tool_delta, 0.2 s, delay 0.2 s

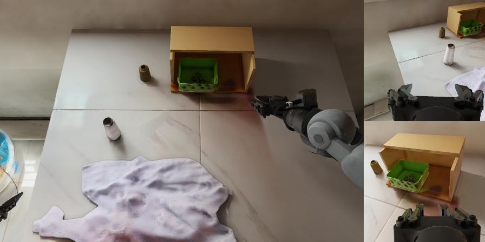R 235 781 470, -36 65 66, 91 11 39, 32. L -453 728 172, 34 58 74, 91 -1 -41, 89. Camera 936, 0 89 45, 100 0 0

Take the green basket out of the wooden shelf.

R548469590480486524499
